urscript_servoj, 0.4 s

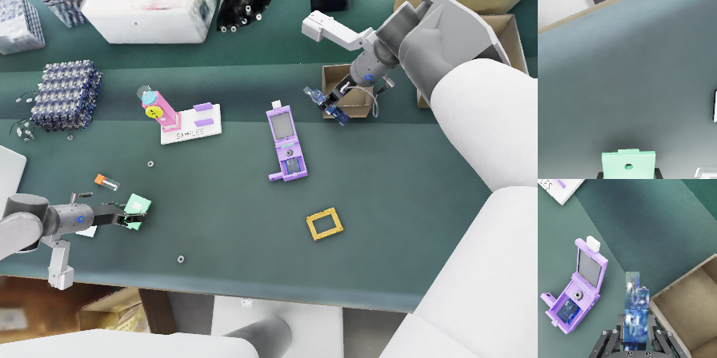R joints 90 36 -120 -54 74 32 48, 560 -197 107, 12 46 -88, 77 -61 -21, 26. L joints -27 83 61 -121 89 -42 -25, 312 290 39, 32 -12 -94, 35 94 0, 59. Camera 152 -204 737, 33 19 -92, 6 -98 -18
servoj([1.5704, 0.6341, -2.0871, -0.9404, 1.2980, 0.5566, 0.8394]) # right
rq_move(161) # right
servoj([-0.4644, 1.4534, 1.0624, -2.1067, 1.5450, -0.7269, -0.4442]) # left
rq_move(40) # left

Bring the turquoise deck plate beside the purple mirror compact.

servoj([1.5316, 0.5344, -2.0199, -0.7607, 1.2176, 0.6484, 0.7770]) # right
rq_move(203) # right
servoj([-0.4399, 1.2872, 0.9899, -2.1311, 1.6926, -0.9032, -0.4115]) # left
rq_move(83) # left
